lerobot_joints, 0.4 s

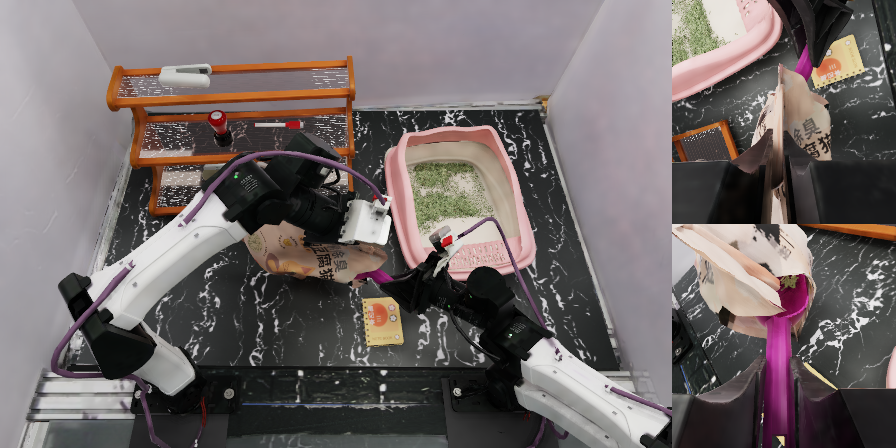R joints 38 36 9 17 -16 25, 180 -88 136, 57 80 -19, 68 -59 -43, 20. L joints -50 89 99 -62 25 53, 202 -8 273, 3 -70 -72, -93 25 -28, 6. Camera -166 10 934, 51 1 -86, 0 -100 -1
{"right_j1.pos": 38.0, "right_j2.pos": 36.5, "right_j3.pos": 8.5, "right_j4.pos": 16.6, "right_j5.pos": -16.3, "right_j6.pos": 24.5, "right_grip.pos": 24, "left_j1.pos": -50.0, "left_j2.pos": 88.9, "left_j3.pos": 98.8, "left_j4.pos": -62.5, "left_j5.pos": 25.0, "left_j6.pos": 52.8, "left_grip.pos": 7}

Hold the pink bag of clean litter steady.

{"right_j1.pos": 44.7, "right_j2.pos": 35.0, "right_j3.pos": 17.7, "right_j4.pos": 1.1, "right_j5.pos": -14.6, "right_j6.pos": 11.5, "right_grip.pos": 0, "left_j1.pos": -39.7, "left_j2.pos": 82.2, "left_j3.pos": 90.8, "left_j4.pos": -61.7, "left_j5.pos": 36.4, "left_j6.pos": 61.1, "left_grip.pos": 0}
